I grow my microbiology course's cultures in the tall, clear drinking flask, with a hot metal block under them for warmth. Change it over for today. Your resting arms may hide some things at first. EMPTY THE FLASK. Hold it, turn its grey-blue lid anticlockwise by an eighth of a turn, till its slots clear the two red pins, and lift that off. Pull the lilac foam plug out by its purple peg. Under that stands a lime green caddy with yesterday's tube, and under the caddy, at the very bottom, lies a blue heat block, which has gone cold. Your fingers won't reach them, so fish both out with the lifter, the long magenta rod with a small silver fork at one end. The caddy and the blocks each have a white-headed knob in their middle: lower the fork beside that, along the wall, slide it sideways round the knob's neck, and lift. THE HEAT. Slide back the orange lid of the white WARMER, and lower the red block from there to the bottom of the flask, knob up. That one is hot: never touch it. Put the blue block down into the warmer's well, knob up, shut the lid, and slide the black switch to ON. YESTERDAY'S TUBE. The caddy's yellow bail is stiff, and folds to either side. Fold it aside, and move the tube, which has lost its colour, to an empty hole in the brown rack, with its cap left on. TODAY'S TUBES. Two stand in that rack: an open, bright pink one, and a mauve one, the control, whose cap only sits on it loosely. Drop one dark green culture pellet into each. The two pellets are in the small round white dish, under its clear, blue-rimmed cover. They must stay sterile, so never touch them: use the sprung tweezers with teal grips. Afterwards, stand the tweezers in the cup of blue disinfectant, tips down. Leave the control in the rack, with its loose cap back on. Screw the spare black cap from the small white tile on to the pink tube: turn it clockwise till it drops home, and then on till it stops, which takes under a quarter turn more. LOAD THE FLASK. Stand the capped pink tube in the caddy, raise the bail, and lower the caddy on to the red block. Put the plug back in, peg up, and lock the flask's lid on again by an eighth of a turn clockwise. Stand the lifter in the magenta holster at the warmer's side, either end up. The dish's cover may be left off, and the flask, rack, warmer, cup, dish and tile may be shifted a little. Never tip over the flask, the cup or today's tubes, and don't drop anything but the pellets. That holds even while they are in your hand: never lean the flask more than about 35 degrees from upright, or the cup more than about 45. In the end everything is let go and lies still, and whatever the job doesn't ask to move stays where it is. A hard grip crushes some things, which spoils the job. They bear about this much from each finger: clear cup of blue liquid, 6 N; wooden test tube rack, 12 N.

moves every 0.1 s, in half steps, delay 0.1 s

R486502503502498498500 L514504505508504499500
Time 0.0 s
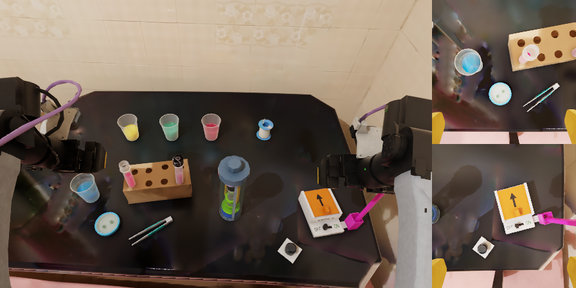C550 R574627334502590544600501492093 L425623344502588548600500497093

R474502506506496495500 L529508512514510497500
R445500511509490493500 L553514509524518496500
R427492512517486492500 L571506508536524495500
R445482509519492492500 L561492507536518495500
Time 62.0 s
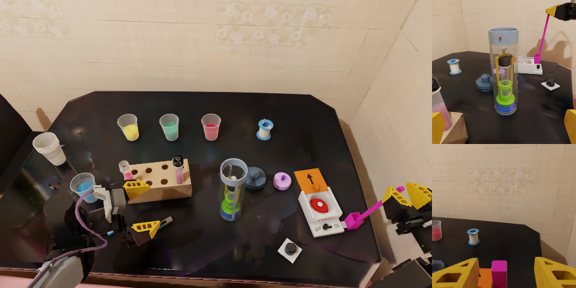C550 R605634335481492598598500519040 L466650331593502537537501407093

R492504499498494500461
R494504501498496500461
R496502500498498500483
R498502500500498500492
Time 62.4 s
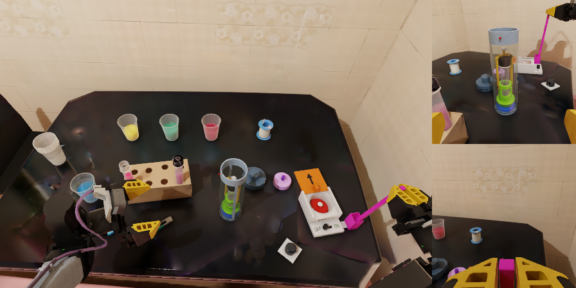C550 R604634334479492597598500521010 L466650331593502537537501407093

R498502500498498500492
R498502500500498500492
hold
hold
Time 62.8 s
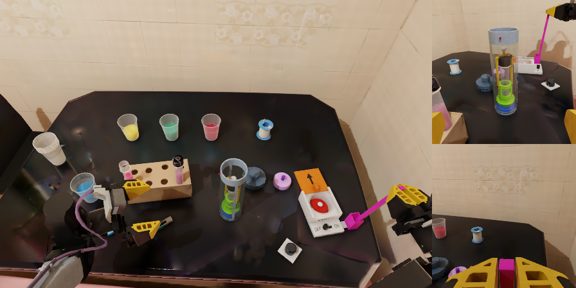C550 R604634334478492597598499522010 L466650331593502537537501407093

R505488494498502502492
R509474489498504504492
R511450487498504504492
R507430485
R507420483
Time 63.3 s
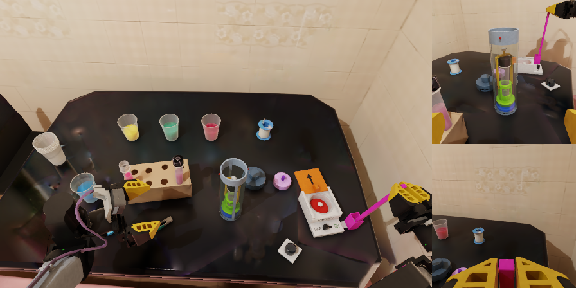C550 R604629334476493597597499524010 L466650331593502537537501407093

R507420483499506506492
R505424486499506508492
R505424490499506510492
R491418489501510514492
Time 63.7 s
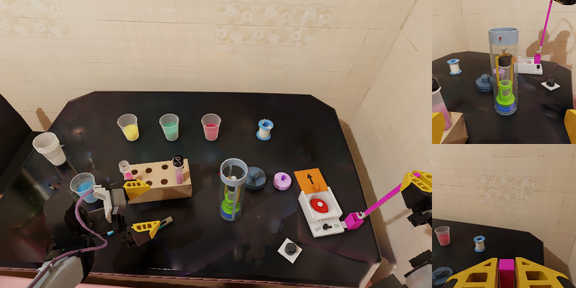C550 R603616333476493597597497524010 L466650331593502537537501407093

R477412486503516516492
R448408484508518517492
R433406488508520519492
R422416499506514520492
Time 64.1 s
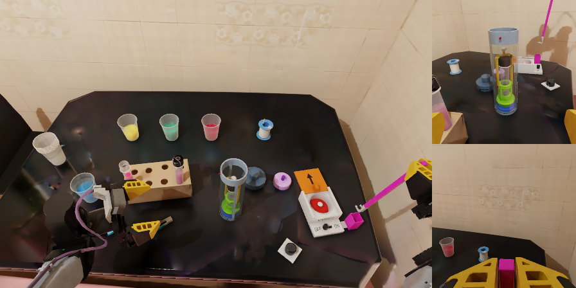C550 R594602331478489597598499521010 L466650331593502537537501407093

R422426505504512522492
R435444516500508520492
R450460522496508520492
R468472525493510517492
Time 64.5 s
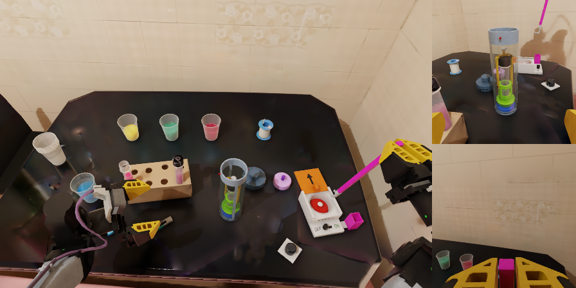C550 R576590332474486595596504527010 L466650331593502537537501407093

R468474525491510511492
R460468524492508505492
R452462522494506501492
R450464524496506498492
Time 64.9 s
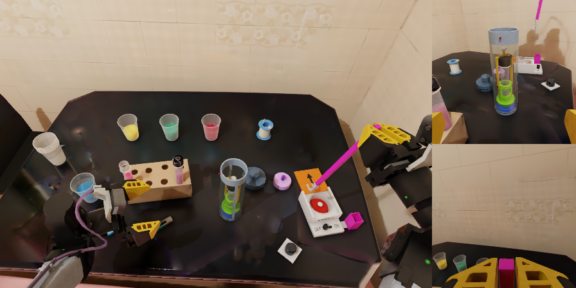C550 R565584336469488594594509533010 L466650331593502537537501407093

R452470526494506497492
R454472530494508497492
R457474532494508495492
R455474532493510493492
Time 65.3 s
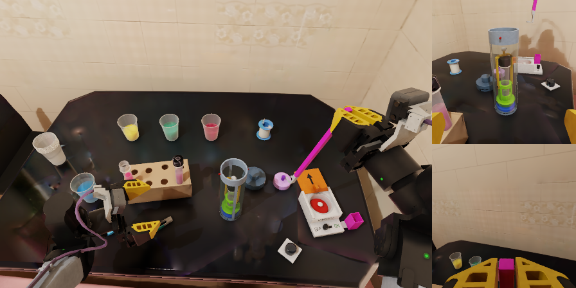C550 R552578339461491592591509540010 L466650331593502537537501407093

R454470530495510490492
R452470528497512490492
R452472528499512490492
R452476528499512488492
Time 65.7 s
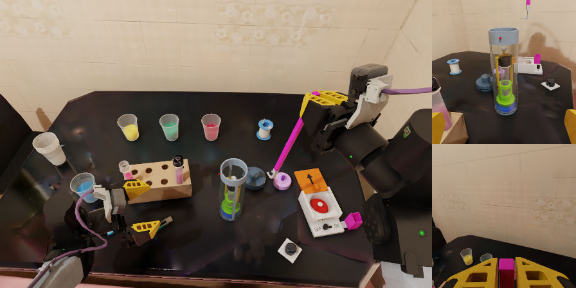C550 R538576345456498590589509544010 L466650331593502537537501407093

R452470524501514488492
R450466522503514488492
R454470522505514490492
R479476518505514492492
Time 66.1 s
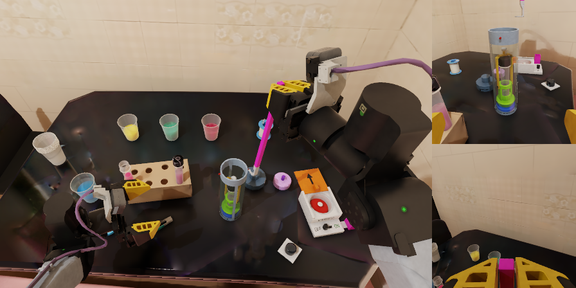C550 R524573347453503588588505547010 L466650331593502537537501407093

R487482515505514494492
R489482511508512495492
R481480508508508495492
R485480507508508497492
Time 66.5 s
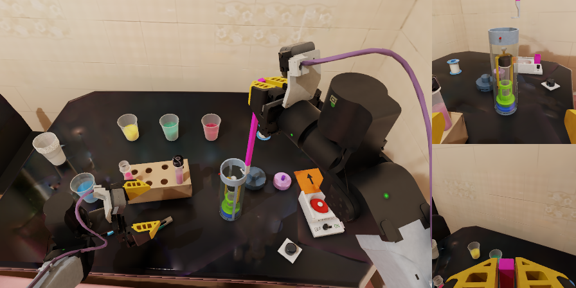C550 R519574349453506588588503547010 L466650331593502537537501407093

R491476509510510499492
R501476506510510499492
R502476504510508499492
R504478504510506501492
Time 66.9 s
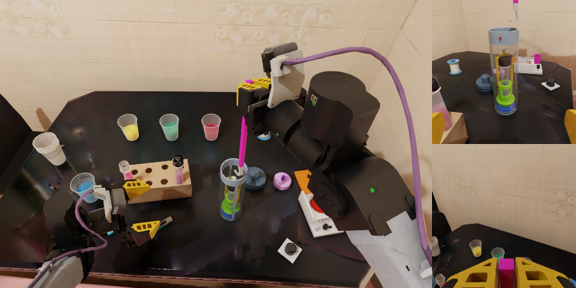C550 R516575350454508588589502546010 L466650331593502537537501407093

R500482500510504501492
R498486500510502501492
R498488502510502501492
R502488504510504501492
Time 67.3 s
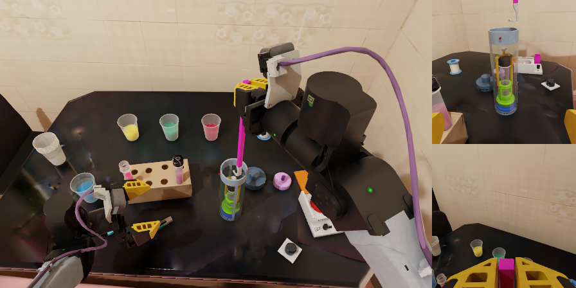C550 R514575349453508588588502547010 L466650331593502537537501407093

R503488506510504501492
R505484506510506501492
R506484505510506503492
R506484505510506503492
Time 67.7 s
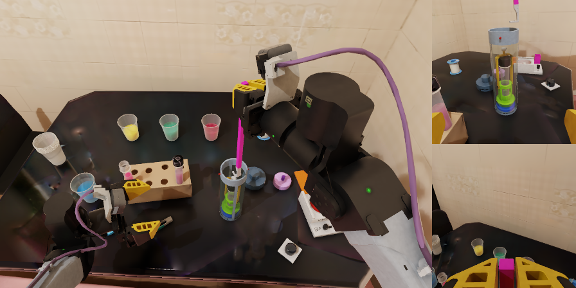C550 R514575349452508587588501548010 L466650331593502537537501407093

R509484507510506503492
R508482505510506503492
R506480501508504503492
R506482499506502501492
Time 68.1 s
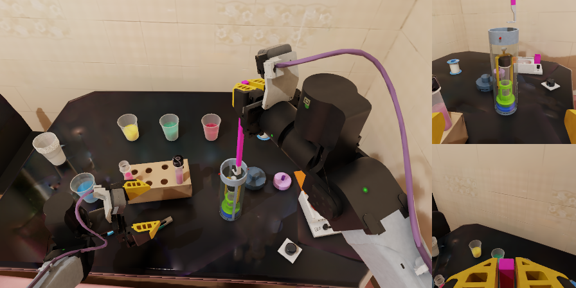C550 R514575350454506589589501546010 L466650331593502537537501407093

R504490498
R502492498
R502494498
R502496498
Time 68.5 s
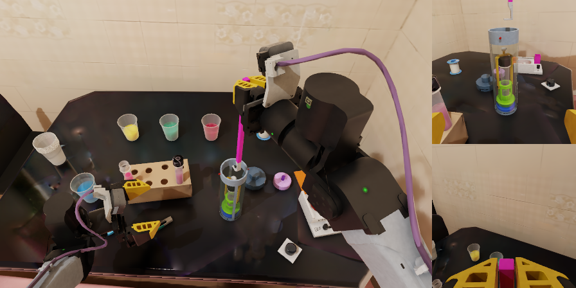C550 R514574350454505589589500546010 L466650331593502537537501407093

R502496498
R502496498
R502496498
R500496496
R500496496
R500496496
R502496498
R502496498
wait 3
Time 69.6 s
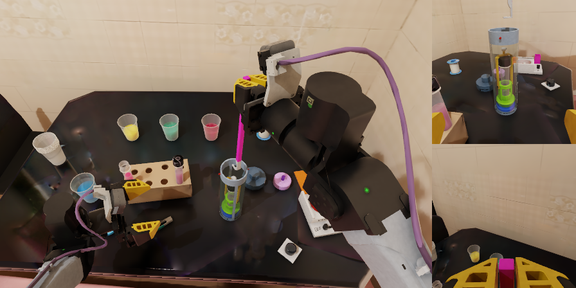C550 R514573350454504589589500546010 L466650331593502537537501407093

hold
R502508498502500500492
R504514496
R504528498
R502542502
R499536506
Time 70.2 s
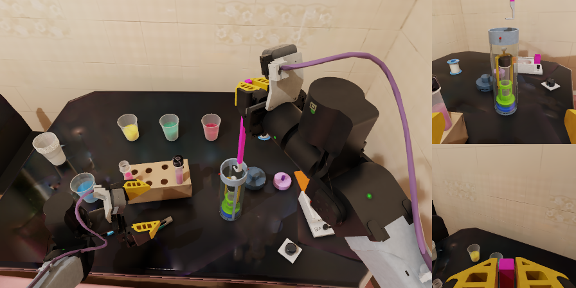C550 R515575349454504589589500546010 L466650331593502537537501407093

R501536506
R502530504
R504530502
R504524502
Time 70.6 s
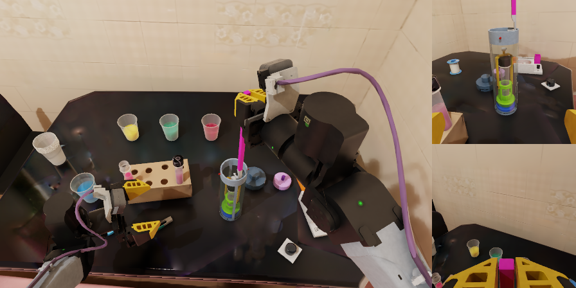C550 R515581349454505589589500546010 L466650331593502537537501407093

R502516504
R501518506502502500492
R501522508
R501526508500502498492
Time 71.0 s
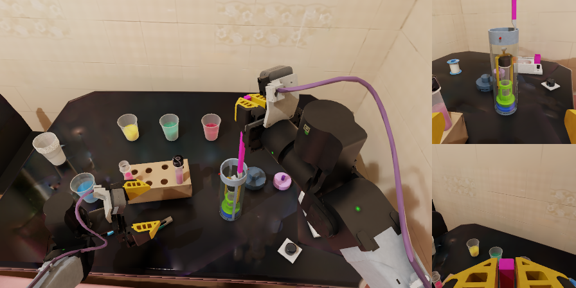C550 R515582348454504589589500546010 L466650331593502537537501407093

R501528506
R500520504
R500516504
R500510504
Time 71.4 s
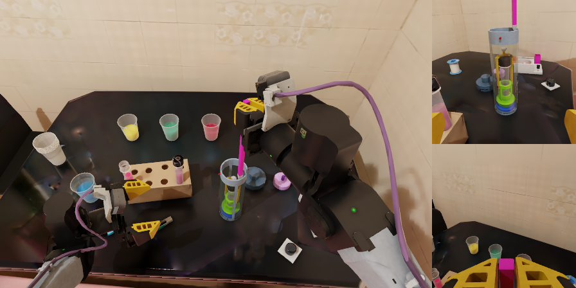C550 R515585349454505589589499546010 L466650331593502537537501407093

R500510504
R500512504
R500512504
R500510504
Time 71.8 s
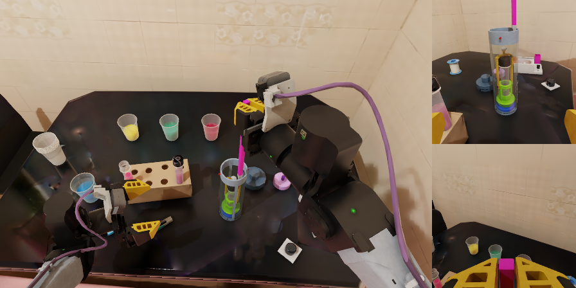C550 R515586349454505589589499546010 L466650331593502537537501407093

R500504504
hold
hold
hold
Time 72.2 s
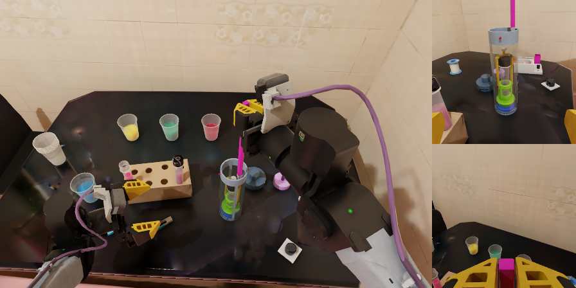C550 R515586349454504589589499546010 L466650331593502537537501407093

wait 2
R500510498496498498492
R495516494
R495524494
R498528496
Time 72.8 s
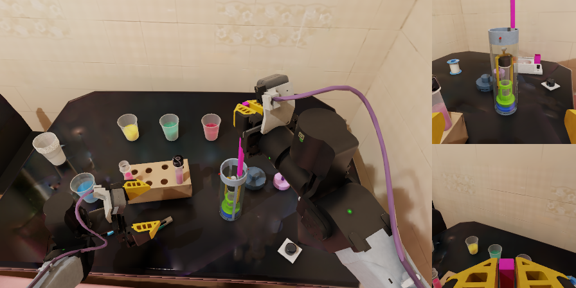C550 R515588349454506589589499546010 L466650331593502537537501407093

R498518496
R496514498
R494514499
R494514499
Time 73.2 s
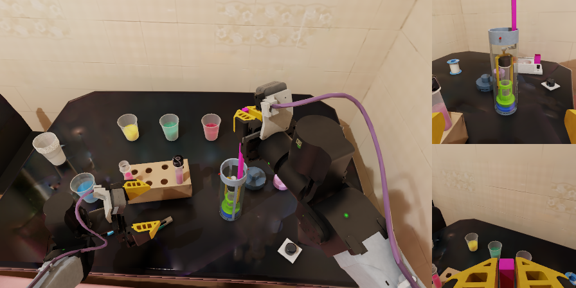C550 R515590349454506589589499546010 L466650331593502537537501407093

R494512501
R494510503
R494506503
R494504501
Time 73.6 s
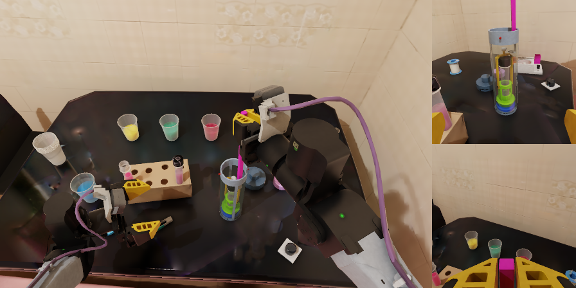C550 R515593349454507589589499546010 L466650331593502537537501407093

R494498499
R496498498
R496500498
R496500498
R496500498
hold
R494496499
R492492499502496502492
R488492505
R485492511504496504492
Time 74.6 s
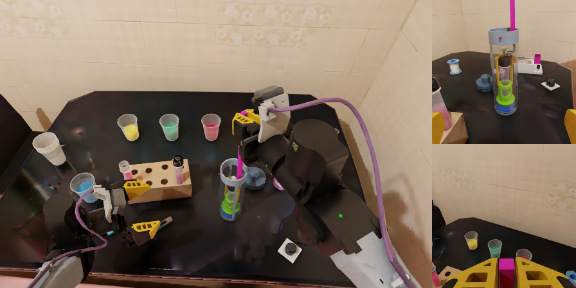C550 R515592350454506589589499546010 L466650331593502537537501407093

R483494517
R480498524502498502492
R484504519
R487502513
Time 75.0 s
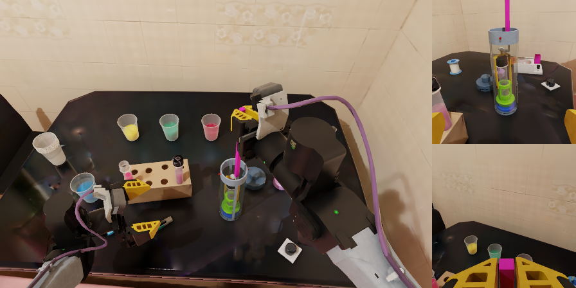C550 R513592352454504589589499546010 L466650331593502537537501407093

R490486505
R492472503
R494462501
R496456496
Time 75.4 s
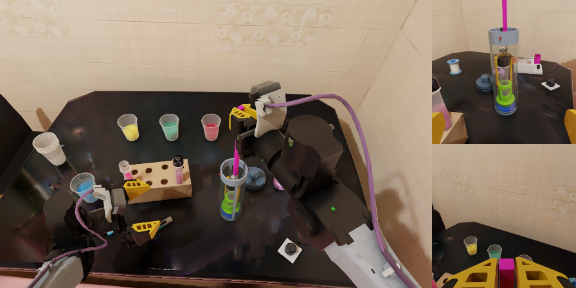C550 R513589352454502589589499546010 L466650331593502537537501407093

R496470496
R494482499
R492494503494498497492
R492500503494498497492
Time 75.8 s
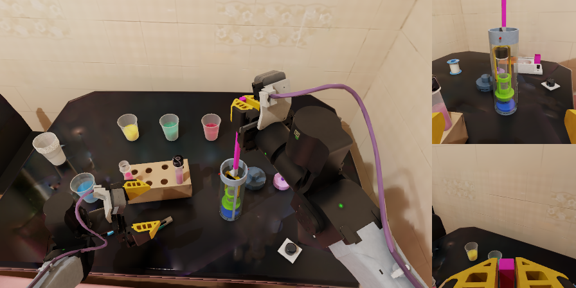C550 R514586352454501589589499546010 L466650331593502537537501407093

R492498503
R494496501
R494494501
R494494501
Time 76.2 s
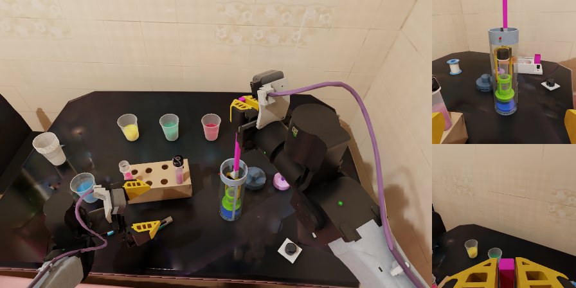C550 R513586352454503589589499546010 L466650331593502537537501407093

R494496499
R496500498
hold
hold
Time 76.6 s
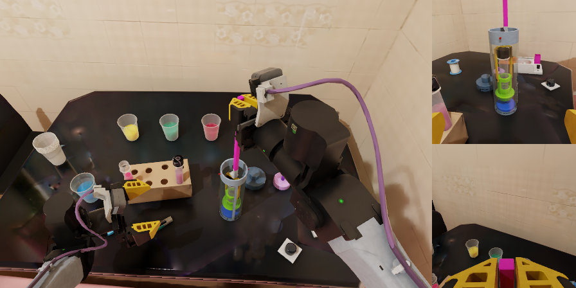C550 R513585352454504589589499546010 L466650331593502537537501407093

hold
hold
R502490498
R504480496502500502492
R509454489504502504492
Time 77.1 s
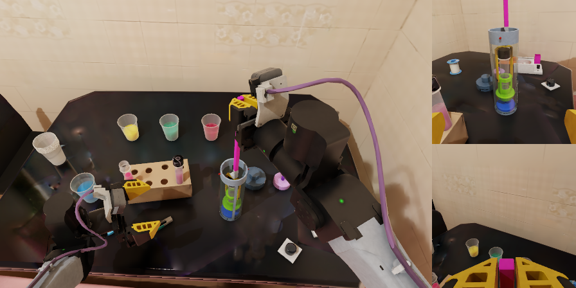C550 R513584352454504589589499546010 L466650331593502537537501407093

R515436485506502505492
R519418482507502507492
R520412480507502507492
R520414480505502508492
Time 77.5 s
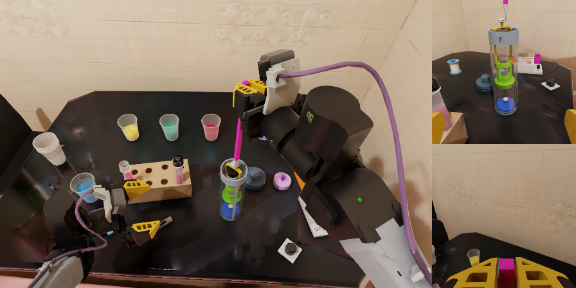C550 R515570348454496589589499546010 L466650331593502537537501407093

R518420480503502506492
R517426483501502506492
R517430483501502506492
R515432485501502506492
